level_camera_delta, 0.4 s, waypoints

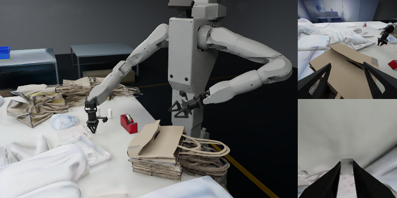R -388 911 1838, 5 100 1, -10 2 -100, 31. L 141 645 1533, -91 32 -28, -29 1 96, 85. Base. Head 0 52. Camera 960, 0 34 94, 100 0 0

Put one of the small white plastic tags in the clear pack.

R499468449500525503497 L501501500500499499501 B500500500 E500500
